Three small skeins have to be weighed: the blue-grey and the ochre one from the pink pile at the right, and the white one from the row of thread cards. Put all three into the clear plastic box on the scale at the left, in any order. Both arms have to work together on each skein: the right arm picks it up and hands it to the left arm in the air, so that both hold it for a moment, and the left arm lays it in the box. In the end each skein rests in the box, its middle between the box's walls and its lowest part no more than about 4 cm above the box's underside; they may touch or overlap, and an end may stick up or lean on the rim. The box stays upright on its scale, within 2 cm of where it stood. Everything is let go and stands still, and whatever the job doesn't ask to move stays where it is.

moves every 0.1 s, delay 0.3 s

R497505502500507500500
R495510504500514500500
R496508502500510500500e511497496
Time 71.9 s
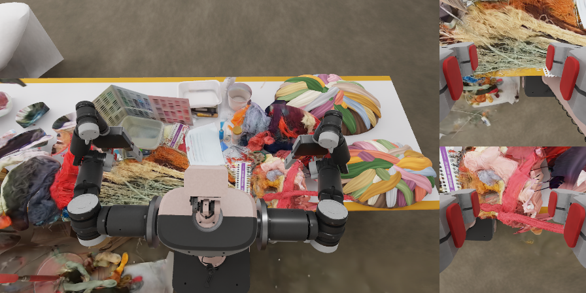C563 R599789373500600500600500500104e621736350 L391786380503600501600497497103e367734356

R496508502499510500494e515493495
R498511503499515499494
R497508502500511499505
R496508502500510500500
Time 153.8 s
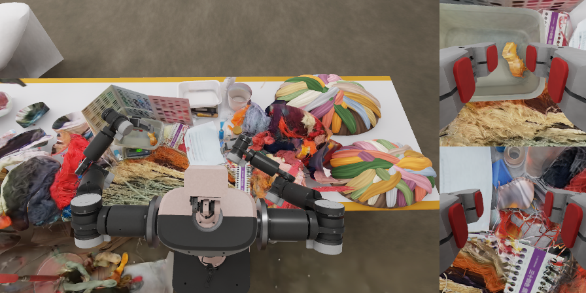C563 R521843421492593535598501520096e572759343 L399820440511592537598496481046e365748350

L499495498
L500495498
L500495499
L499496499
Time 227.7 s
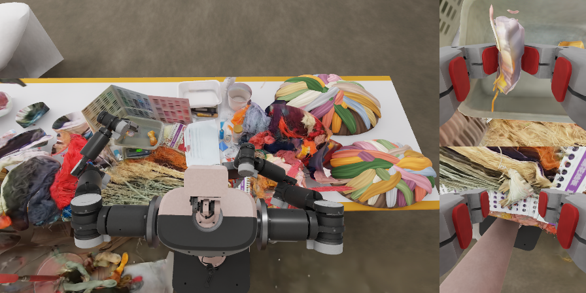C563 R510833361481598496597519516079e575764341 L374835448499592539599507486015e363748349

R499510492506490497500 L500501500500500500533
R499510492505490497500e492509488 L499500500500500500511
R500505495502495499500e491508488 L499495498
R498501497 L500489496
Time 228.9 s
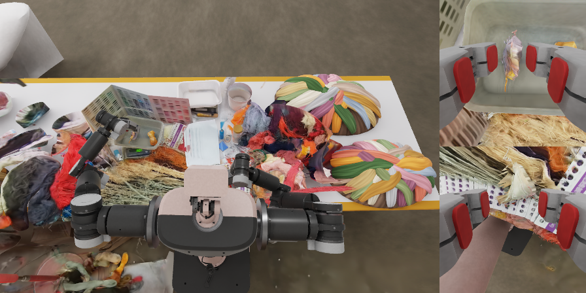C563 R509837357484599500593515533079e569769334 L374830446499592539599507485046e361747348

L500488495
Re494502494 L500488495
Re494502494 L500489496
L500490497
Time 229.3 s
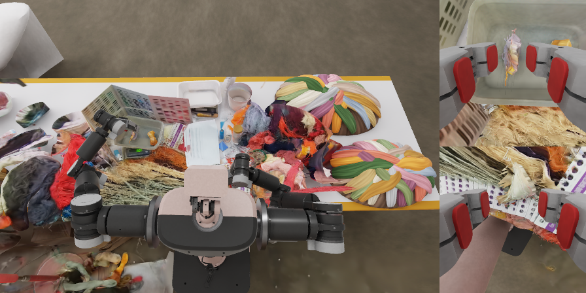C563 R509837357485599501593514533079e569769333 L375826444499592539599507485046e359746348

L500491497
L500492497
L499493497
L499494498
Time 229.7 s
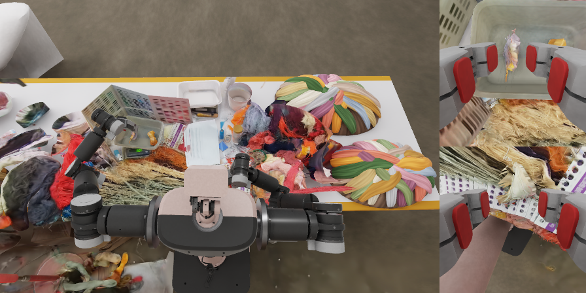C563 R509837357484599500593515533079e568770332 L375822442499592539599507485046e358745347

L500494498
L500494498
L500495498
L500496499
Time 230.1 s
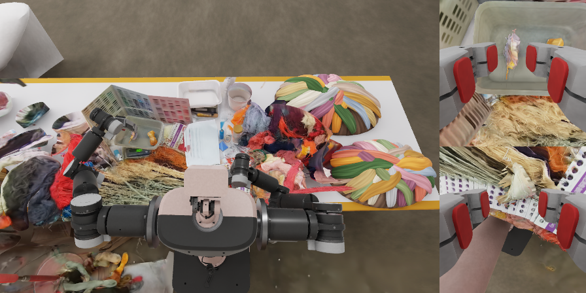C563 R509837357485599501593514532079e567770332 L374819441499592539599507485046e357745347

L500496499
L500496499
L500497499
Re496501496 L500497499
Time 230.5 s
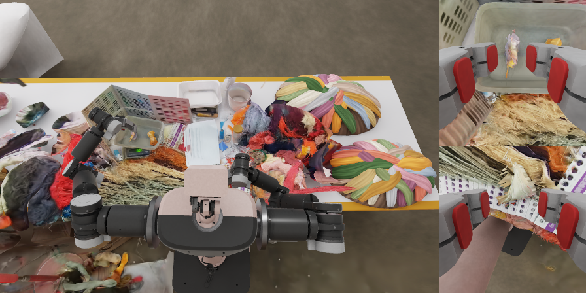C563 R509837357485599501593514533079e567770332 L375817440499592539599507485046e356744347

Re496501496 L500497499
L499498499
L499498499
L500498499
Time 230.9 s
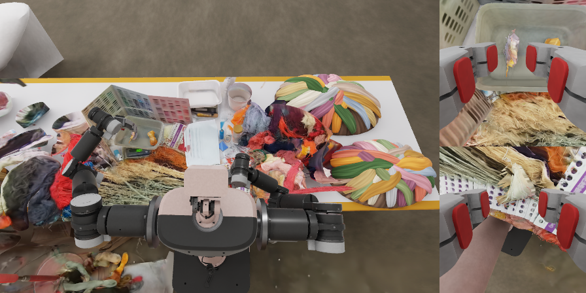C563 R509837357485599501593514533079e567770331 L375816440499592539599507485046e356744347

L500497499
L500497499
L500498500
L500498500
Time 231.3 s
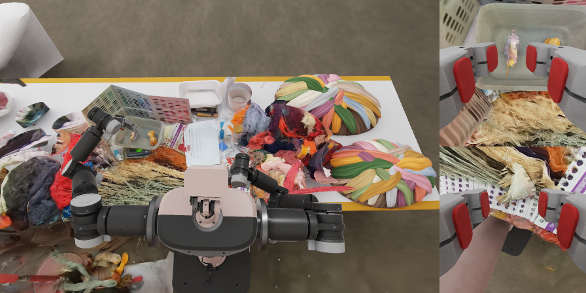C563 R509837357485599501593514533079e567770331 L375815439499592539599507485046e356743347

L500498499
L500498499
L500498499
hold
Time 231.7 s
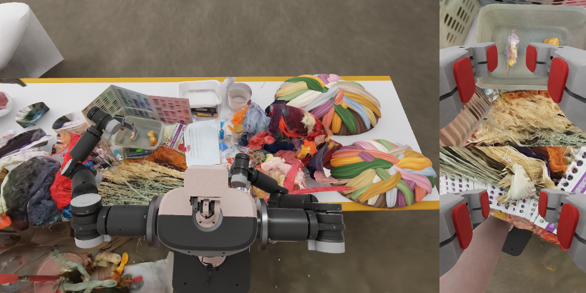C563 R509837357484599501593514533079e566770331 L375814439499592539599507485046e356743347

hold
hold
hold
R501505500500499498500
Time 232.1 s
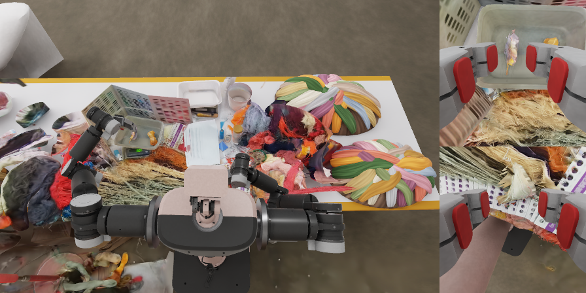C563 R509837357484599501593514533079e566770331 L375814439499592539599507485046e356743347

R502509499500498496500
R501510499500498496500
R501509499501498497500
R501508499501498497500
R501507499500498497500
R501505500
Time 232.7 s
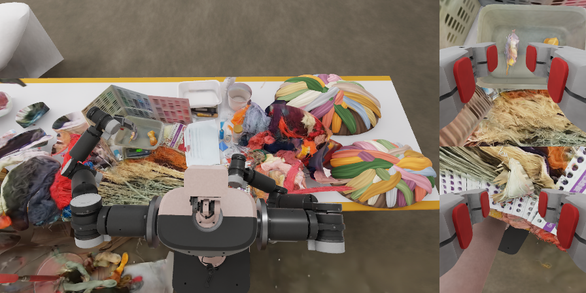C563 R510841357490599500593509535079e565769331 L375814439499592539599507485046e356743347

R501505500500499499500
R501505499500499498500e494501495
R501505499e493501494
R499504498500499499500
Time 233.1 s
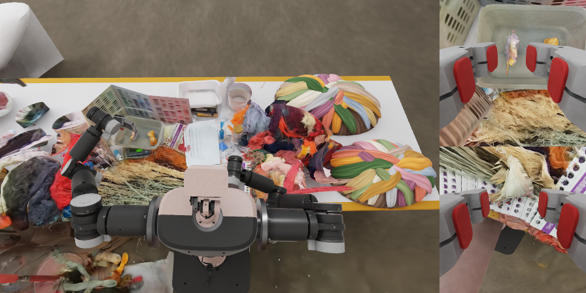C563 R510844357493600500593507537079e564769331 L375814439499592539599507485046e356743347

R500504500
R501504500500499498500
R501504500
R500503499
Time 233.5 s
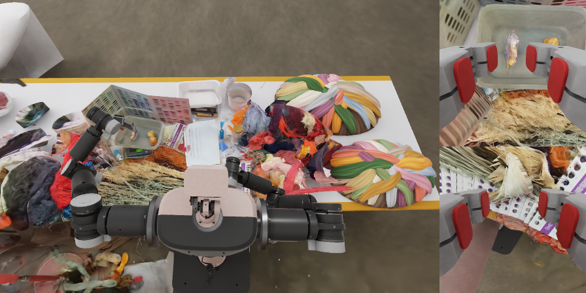C563 R510846356495600500592505538079e563769330 L375814439499592539599507485046e356743347

R500502499500500499500
R500502500e494500495
R500502500500499499500e495501495
R500503499
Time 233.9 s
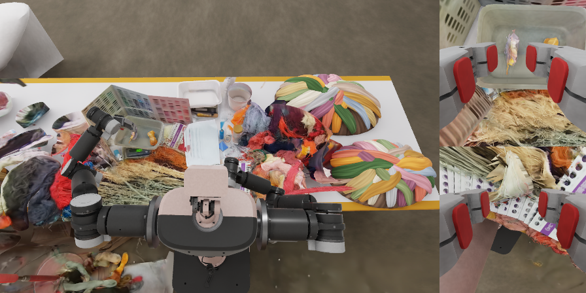C563 R511847356497600500592503539079e562769330 L375814439499592539599507485046e356743347

R501503500
R500502500500500499500
R500502499
R500502500500499499500
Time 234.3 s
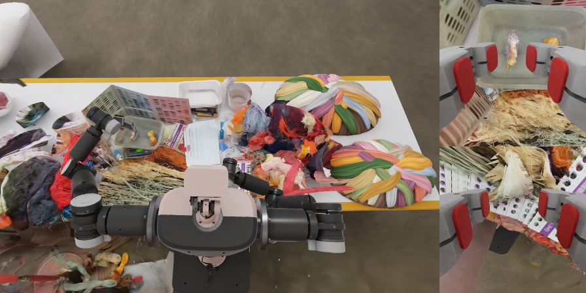C563 R511848356498600500592502540079e561769329 L375814439499592539599507485046e356743347

R500502500
R501502500
R501502500500500499500e496501495
Re495501495
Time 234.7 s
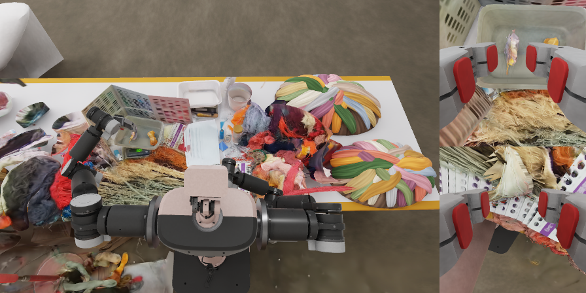C563 R511849356499600500592501540079e560769328 L375814439499592539599507485046e356743347

hold
hold
hold
R500501500
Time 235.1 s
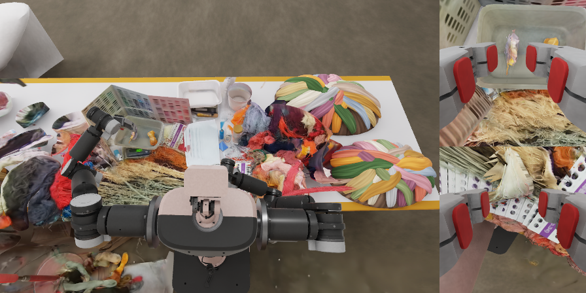C563 R511849356500600500591500541079e559769328 L375814439499592539599507485046e356743347

R499502500
R500502500
R500503500
R500503500
R500503500
R500502500
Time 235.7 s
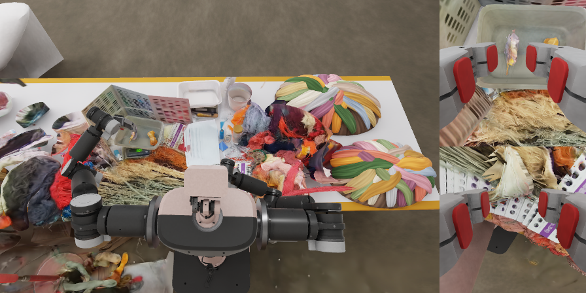C563 R511850356500600500591500541079e559769327 L375814439499592539599507485046e356743347

R500502500
R500503500
R500503500
R500503500e498503495
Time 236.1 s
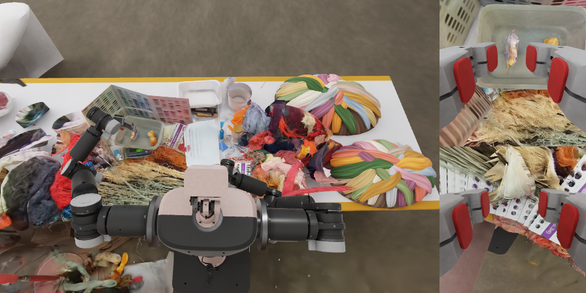C563 R510851356500600500591500541079e559769327 L375814439499592539599507485046e356743347

R500502500e498503494
R499502499
R499503500
R500503500
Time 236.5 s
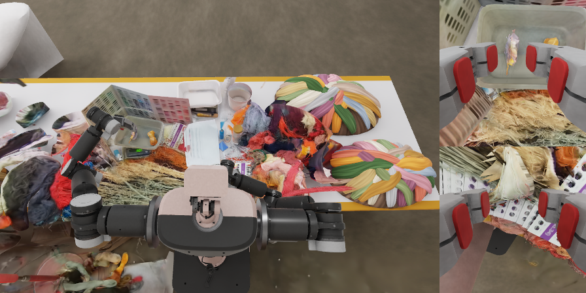C563 R511852356500600500591500541079e559770326 L375814439499592539599507485046e356743347

R500502500
R500502500
R500503500
R500503500
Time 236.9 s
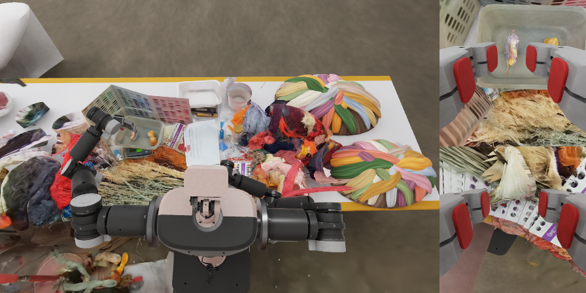C563 R510853356500600500591500541079e558770326 L375814439499592539599507485046e356743347

R500502500
R500502500
R500502500
R500502500
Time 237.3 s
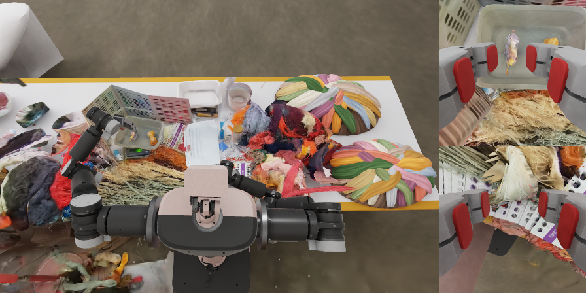C563 R510854356500600500591500541079e559770326 L375814439499592539599507485046e356743347

R500503500
R500503500e499503494
R500503500e498503494
R499503499
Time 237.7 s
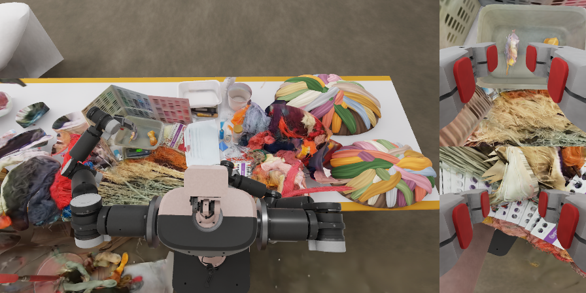C563 R510855356500600500591500541079e559770325 L375814439499592539599507485046e356743347

R500502500
R500502500
R500503500
R500503500
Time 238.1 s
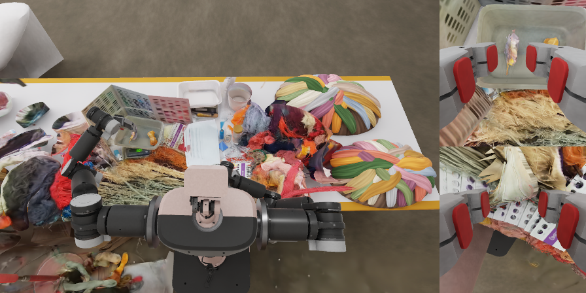C563 R510856356500600500591500541079e558771324 L375814439499592539599507485046e356743347

R500502500
R500502500
R500503500
R501503500
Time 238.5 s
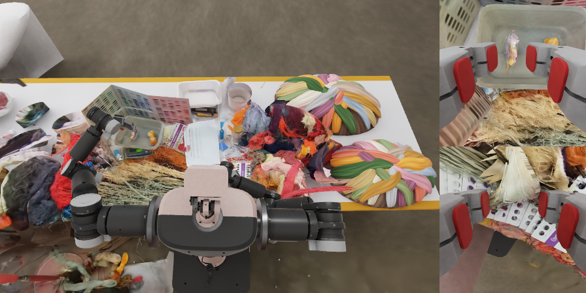C563 R510857356500600500591500541079e558771324 L375814439499592539599507485046e356743347

R501503500
R500503500
R500500500
R500500500
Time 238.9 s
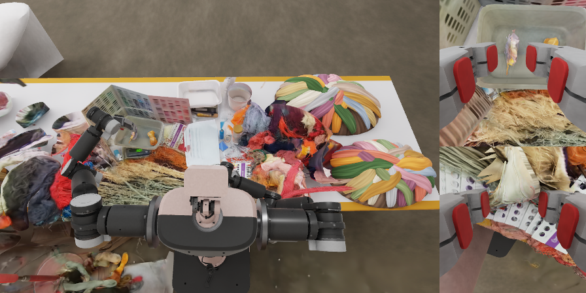C563 R510858356500600500591500540079e558771324 L375814439499592539599507485046e356743347

R500500500
R500499499
R500498499
hold
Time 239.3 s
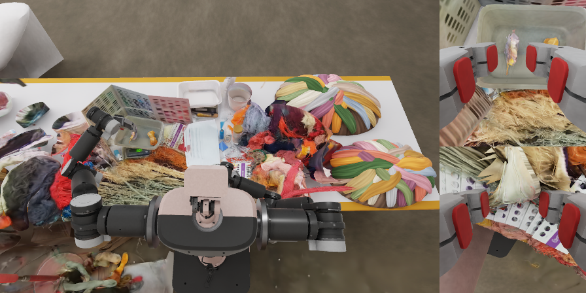C563 R510858356500600500592500540079e558771324 L375814439499592539599507485046e356743347

R501499501500501500467
R501499501500501500467
R500494501500500501500
R500488501500500502507
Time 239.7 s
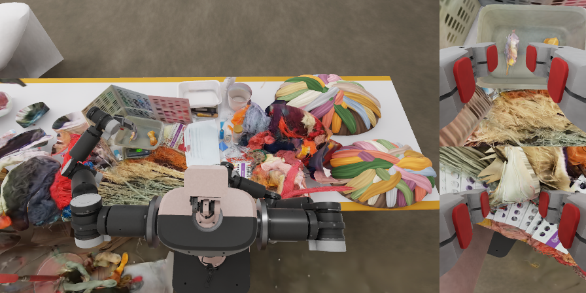C563 R510857356500600500591500540055e558771324 L375814439499592539599507485046e356743347

R500471504500500506500
R500455506500500509500
R499471504501501506500
R499493502
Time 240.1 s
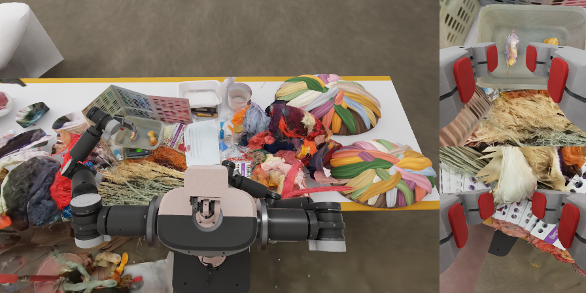C563 R510853356497600500592503540047e559771324 L375814439499592539599507485046e356743347

hold
hold
hold
R499497501499501501500 L505499498500500499500
